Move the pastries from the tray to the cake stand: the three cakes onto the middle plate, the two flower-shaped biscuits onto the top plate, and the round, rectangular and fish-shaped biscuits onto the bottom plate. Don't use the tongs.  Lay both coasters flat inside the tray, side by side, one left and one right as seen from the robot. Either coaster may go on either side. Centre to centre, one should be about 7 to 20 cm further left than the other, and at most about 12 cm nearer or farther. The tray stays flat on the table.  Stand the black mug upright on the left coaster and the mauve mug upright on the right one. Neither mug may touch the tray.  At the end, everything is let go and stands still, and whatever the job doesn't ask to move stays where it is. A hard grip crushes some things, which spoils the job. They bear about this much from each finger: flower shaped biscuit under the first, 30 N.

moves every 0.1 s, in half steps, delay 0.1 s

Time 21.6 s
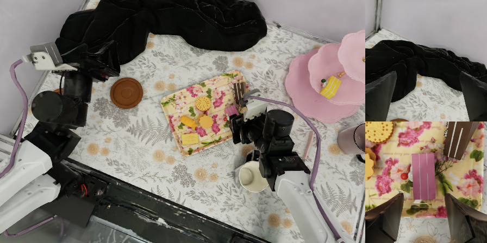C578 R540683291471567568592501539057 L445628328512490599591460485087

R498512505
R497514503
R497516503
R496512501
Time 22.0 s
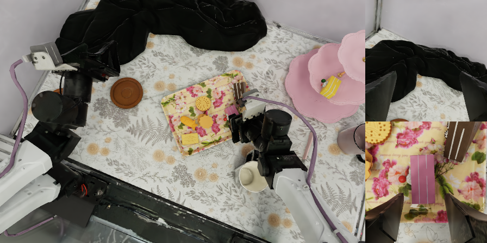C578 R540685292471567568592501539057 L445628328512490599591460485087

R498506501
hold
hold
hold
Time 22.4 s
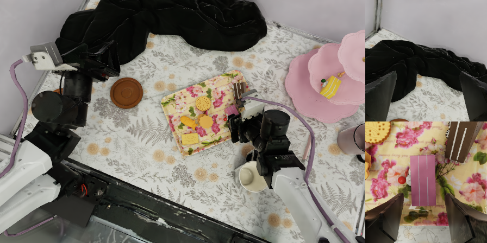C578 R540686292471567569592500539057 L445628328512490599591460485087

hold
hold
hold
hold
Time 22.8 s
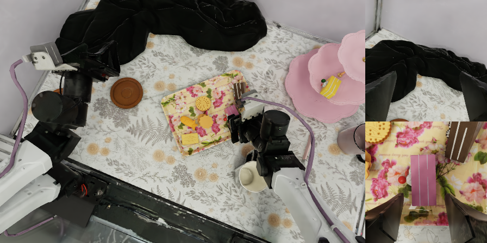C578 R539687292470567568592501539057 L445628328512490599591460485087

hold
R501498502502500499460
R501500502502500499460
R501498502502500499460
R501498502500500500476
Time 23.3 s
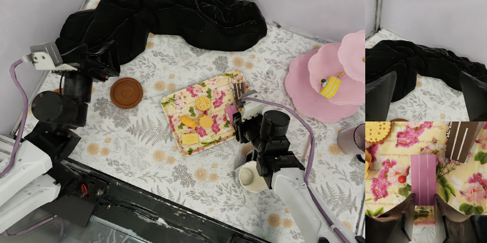C578 R539687292470566569592500540025 L445628328512490599591460485087

R500498500500500500476
R500500500500500500476
hold
hold
hold
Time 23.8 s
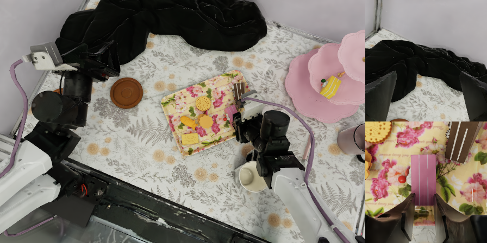C578 R539687292470566569592500540025 L445628328512490599591460485087

hold
hold
hold
hold
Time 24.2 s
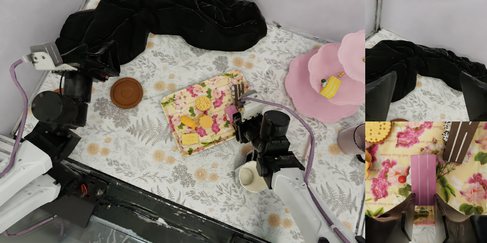C578 R539687292470566569592500540025 L445628328512490599591460485087

R500472500
R500444500
R502418499
R504394500
R518390501504502500490
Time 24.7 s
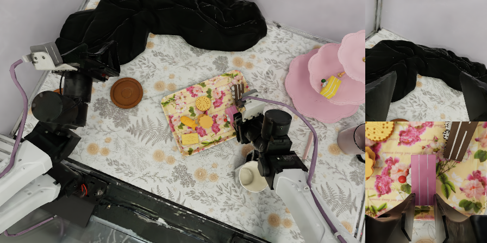C578 R539683291470568567592501540025 L445628328512490599591460485087

R530402494
R548428481500506500490
R568442475498508501490
R579446473499508503490
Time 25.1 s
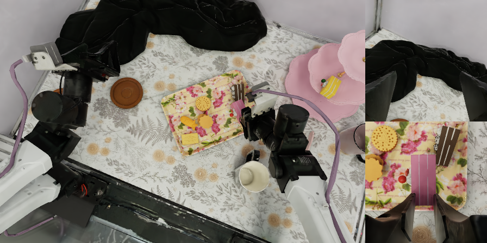C578 R543670291471566569592500539025 L445628328512490599591460485087

R582442474501506502490
R581438476505504502490
R578438475505502502490
R576438474507502501490
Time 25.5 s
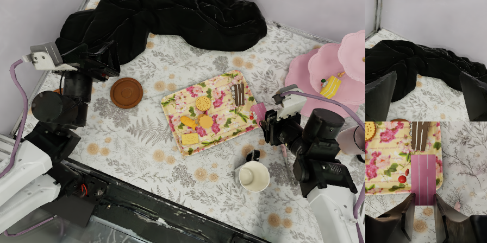C578 R557666287475567570594501533025 L445628328512490599591460485087

R576438474
R576438474504500500490
R573438473504500500490
R572440471505500502490
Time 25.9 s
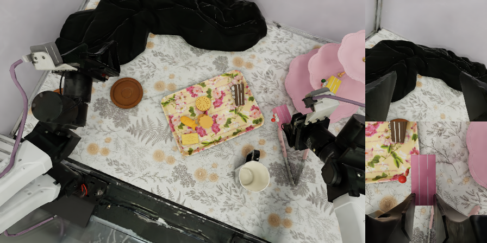C578 R570660284478565572596501529025 L445628328512490599591460485087

R572444469505500502490
R572444469505500502490
R570446470503500503490
R568452475503500503490
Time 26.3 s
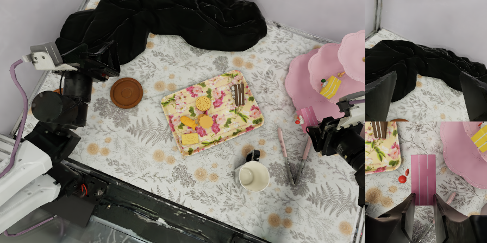C578 R584653280481564575597499525025 L445628328512490599591460485087

R568464477500500506490
R568478481499500507490
R569484485499500507490
R572486491500500506490
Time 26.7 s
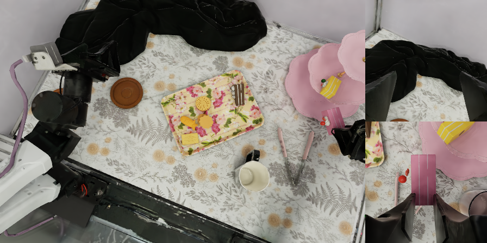C578 R597648278484563576597498522025 L445628328512490599591460485087

R571486495502500506490
R574490501502502506490
R573494505502502506490
R570498509502502506490
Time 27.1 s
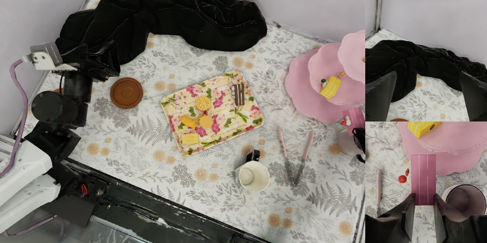C578 R610648278486562577598498519025 L445628328512490599591460485087

R562498510503500507490
R551498508503500507490
R529494503502500506490
R520492501502500506490
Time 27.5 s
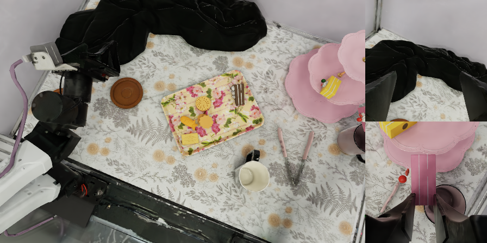C578 R621649280487562578598499517025 L445628328512490599591460485087

R517490500502500506490
R522490502502500506490
R524494501502500506490
R519496499501500508490
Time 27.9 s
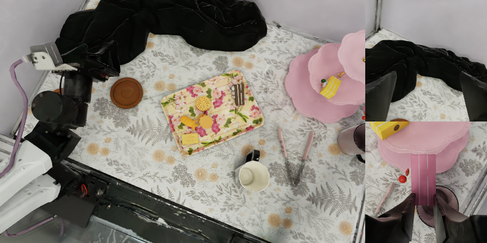C578 R624649281488561578599498517025 L445628328512490599591460485087

R514494499501500508490
R514492499503500507490
R514492499502500506490
R510492498502500506490
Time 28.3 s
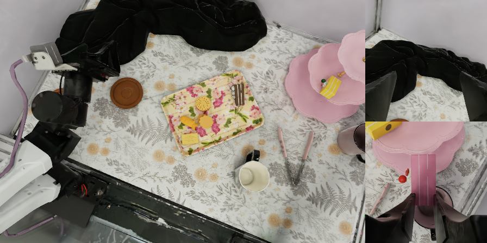C578 R627650281488561578599499516025 L445628328512490599591460485087

R506492498502500506490
R500490496500500506490
R500490496502500506490
R500490496502500506490
R500490496502500506490
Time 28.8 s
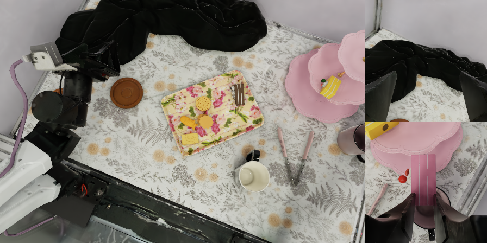C578 R628650282488561578599499516025 L445628328512490599591460485087

R500492496
R499494498
R496500500
R496502500
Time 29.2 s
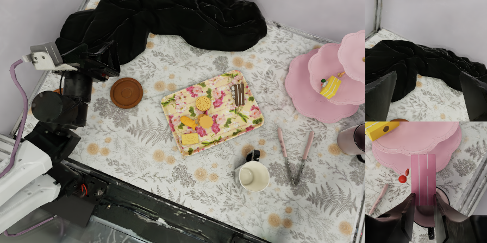C578 R628649281487560579599500516025 L445628328512490599591460485087

hold
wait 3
R496502523
R493504548
R493506568
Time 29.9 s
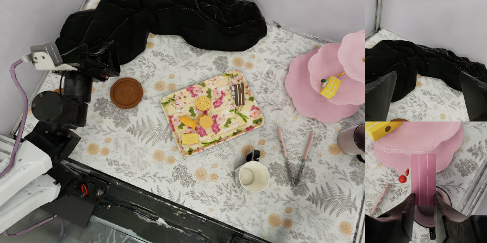C578 R628649282486560579599501516025 L445628328512490599591460485087

R491504581
R493504580
R501500568500506494490
R508500553500508494490
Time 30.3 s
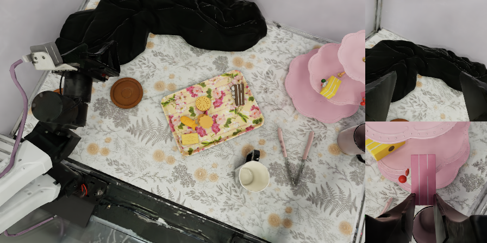C578 R625651292483560578598504519025 L445628328512490599591460485087

R511502543500508494490
R510504537500508494490
R509506533500506494490
R507504529500506494490
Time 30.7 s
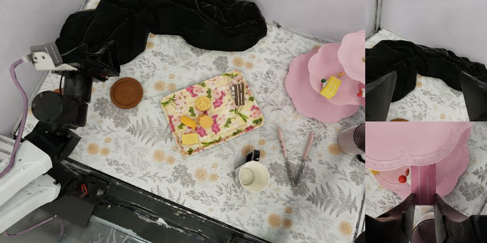C578 R625652298483560578598504518025 L445628328512490599591460485087

R507504527500504494490
R508506525501504493490
R509508522501504491490
R509510522501506493490
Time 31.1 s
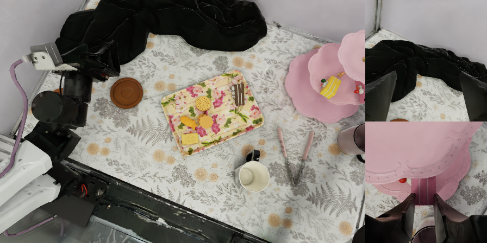C578 R624653301483560578598504518025 L445628328512490599591460485087

R507508519500506494490
R506508515500504494490
R506508510500504494490
R506504509500504494490
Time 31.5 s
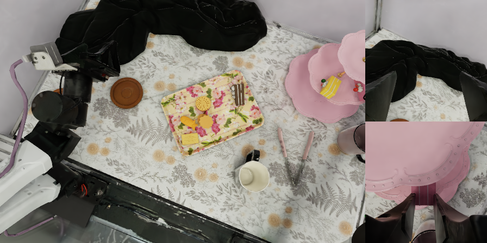C578 R625654302484560578598504518025 L445628328512490599591460485087

R506504509500504494490
R506504509500504494490
R505504507498504494490
R503506503
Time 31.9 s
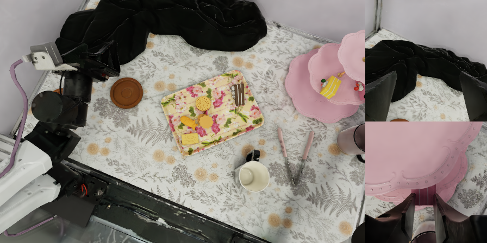C578 R625654303485560579599502517025 L445628328512490599591460485087

R502506499
R501504497
R499504498
R499504496
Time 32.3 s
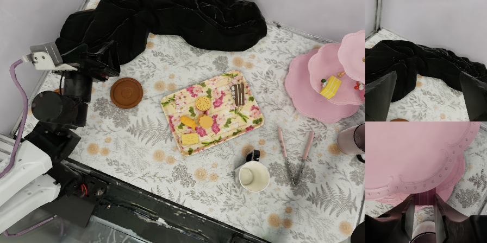C578 R626654303487561578599500516025 L445628328512490599591460485087

R497504497
R497502499
hold
hold
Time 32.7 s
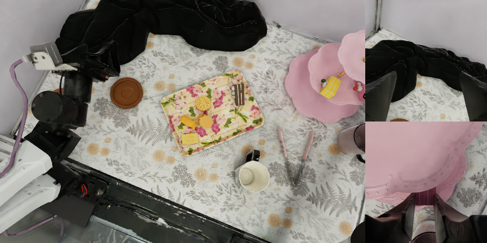C578 R625655303487561578599501516025 L445628328512490599591460485087

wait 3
R500494500503500501523
R500490500503500501523
R504480477502500499522
R507470454
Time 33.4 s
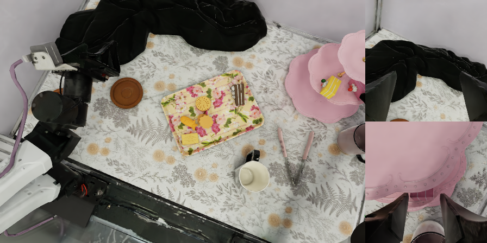C578 R625655303487561578599501515046 L445628328512490599591460485087

R506458433
R501446418
R486438422
R469440433507496497500
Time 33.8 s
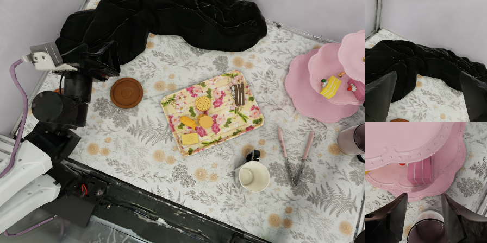C578 R627654296488562577599502513047 L445628328512490599591460485087

R439460451508498499500
R425476463507500501500
R416486478508502499500
R415484491511504496500
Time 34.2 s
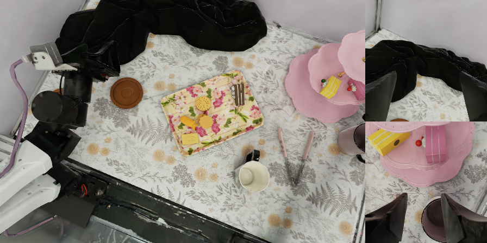C578 R620651287488562578599504513047 L445628328512490599591460485087

R416484499513506495500
R423484503514510492500
R432486508514512492500
R434492512514514492500
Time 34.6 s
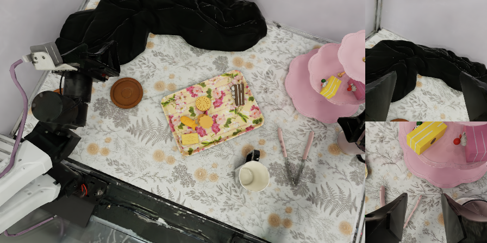C578 R604653286487560579599505513047 L445628328512490599591460485087

R436494517512514493500
R437496521512516493500
R441496526514518492500
R442500527514518492500
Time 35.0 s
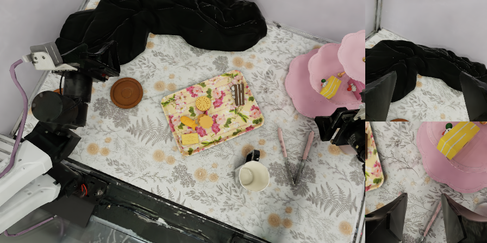C578 R591656288489558581599504511047 L445628328512490599591460485087

R444502531515520494500
R446500537515520494500
R447498539517520493500
R447498540517520493500
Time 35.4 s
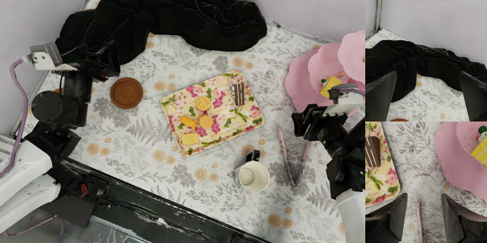C578 R578660292492557582600503507047 L445628328512490599591460485087

R449498540517522493500
R451500539517522495500
R451506539516522496500
R451516539514522497500
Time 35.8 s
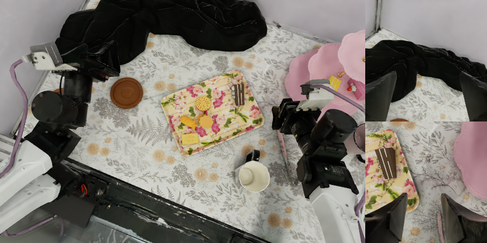C578 R566662297496553585600501504047 L445628328512490599591460485087

R449522540512522497500
R448524538512522497500
R474512527512520497500
R480508525512520497500
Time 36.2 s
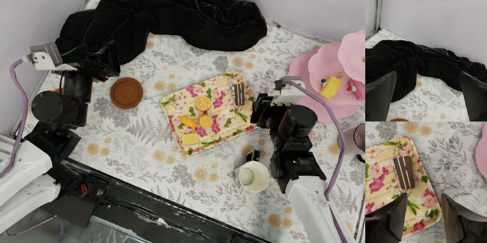C578 R554666302499551586600501500047 L445628328512490599591460485087

R484506524512520497500
R480508525509518496500
R481506518507514497500
R490498517507514497500
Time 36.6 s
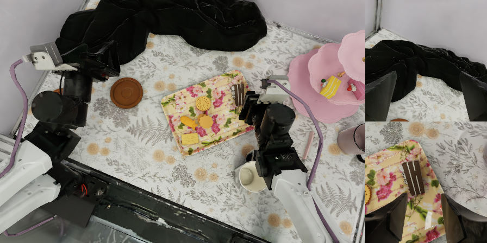C578 R548669304503550587600500496047 L445628328512490599591460485087

R497488520512514497500
R494488524512512497500
R492490523510510498500
R494488522510510498500
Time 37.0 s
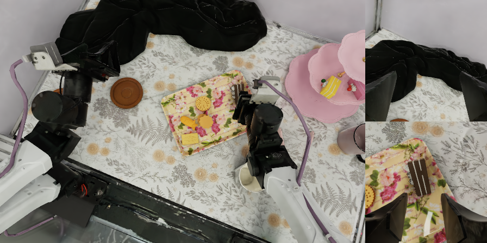C578 R545672305506549587600499494047 L445628328512490599591460485087

R494482524512510497500
R493478526512510497500
R493478526512510497500
R501478523512510497500
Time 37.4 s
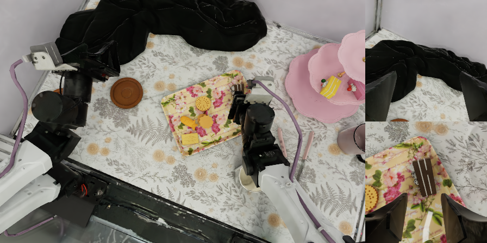C578 R543673306507549587600499493047 L445628328512490599591460485087

R506478519510510498500
R509478518510508498500
R509478516510508498500
R509478516510506498500
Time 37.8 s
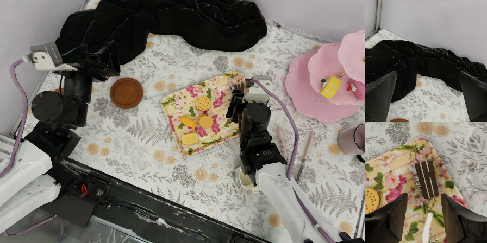C578 R542673307508549587600499491047 L445628328512490599591460485087

R509478516510506498500
R508480514508506499500
R504484511506504500500
R502492506
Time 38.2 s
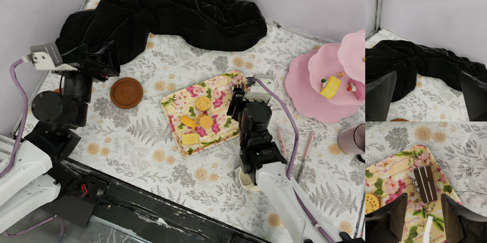C578 R543671308510545588599499489047 L445628328512490599591460485087

hold
R499504498
R499504498
R499504498
R499504498
R499504498
R499504498
R499504498
R499502498
hold
R499524513489492500521
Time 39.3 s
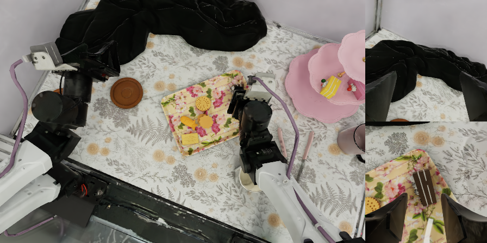C578 R543670309511544589599499488047 L445628328512490599591460485087

R500544526481484501521
R500544526481484501515
R501550519481484501500
R504546511482484499500
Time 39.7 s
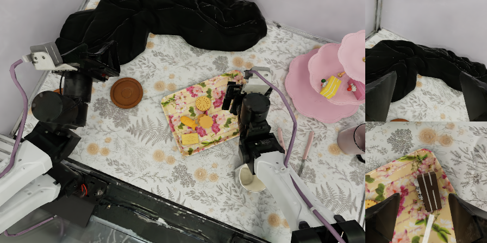C578 R542675313506549587600500493067 L445628328512490599591460485087

R503536512487486499500
R504534509490490497500
R505530502493492499500
R505526502495494498500
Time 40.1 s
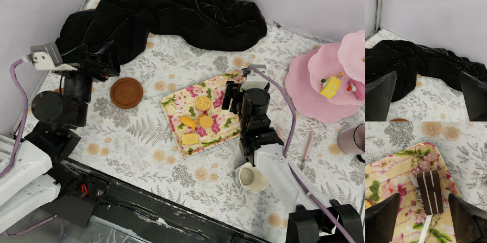C578 R542681315502554584600500497067 L445628328512490599591460485087

R505516502
R509512505
R507508508
R508510510
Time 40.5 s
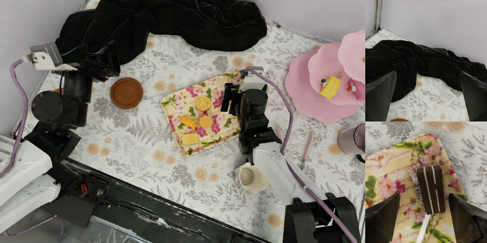C578 R541685314501557582600500499067 L445628328512490599591460485087

R509514507
R509512507
R509504505
R510500504
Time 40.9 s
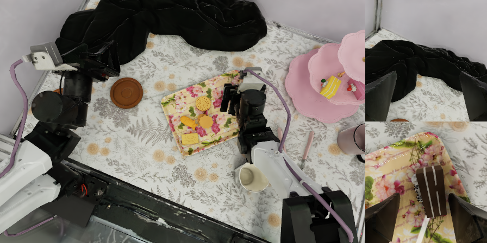C578 R541687315501557582600500499067 L445628328512490599591460485087

R510498503
R510500503
R509500501
R509500501
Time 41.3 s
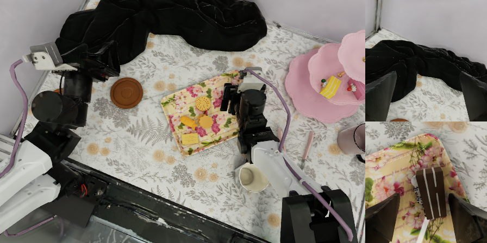C578 R541687315501556583600500499067 L445628328512490599591460485087

R506502500
R501504497
R499504496
R499504496
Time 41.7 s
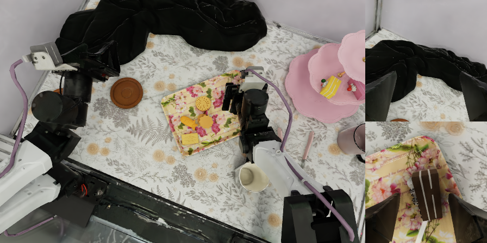C578 R543687316501555583600499499067 L445628328512490599591460485087

R499504496
R499504496
R500504496
R500504496
R499504496
R499504496
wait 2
R499502498500500500460
R500500500500500500460
R500500500500500500460
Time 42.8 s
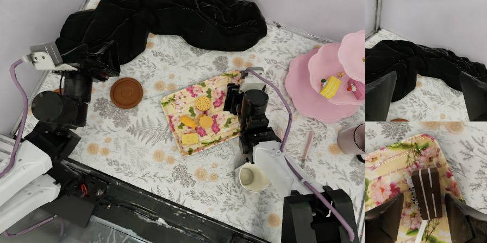C578 R543687315501556583600499500044 L445628328512490599591460485087

R499498503500500500470
R498498501500500500473
R498498501500500500473
R501498502500500500473
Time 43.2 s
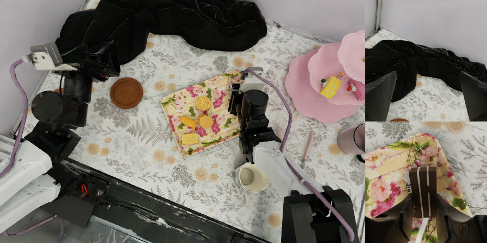C578 R542687315501556583600499500028 L445628328512490599591460485087

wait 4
R498470501
R498442501
R500418500500502500490
R504394500503504501490
R511382506509512501490
R519382510511520500490
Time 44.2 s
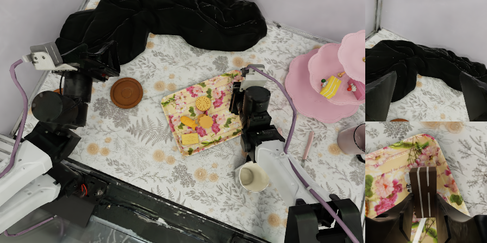C578 R542682314501558581600499500028 L445628328512490599591460485087

R533402508509532501490
R546420507506542500490
R558430505508552499490
R562432505510558498490
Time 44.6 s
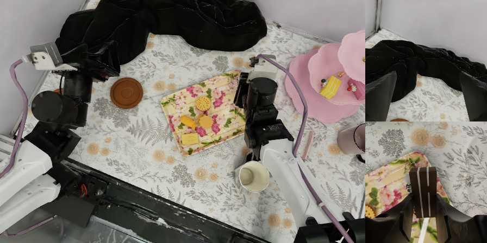C578 R546672316510557582599499488028 L445628328512490599591460485087

R567430506512562497490
R567430506512564497490
R567436506512564497490
R568446503509566496490
